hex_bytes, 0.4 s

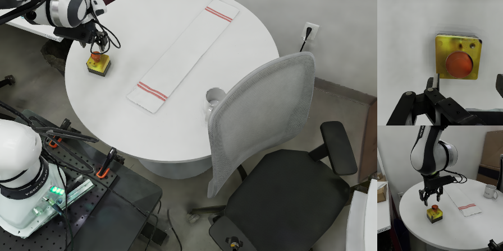R -373 986 831, -1 100 -3, -95 0 30, 74. Camera 1098, 0 90 45, 100 0 0

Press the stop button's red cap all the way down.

7F5802814808806807DB4
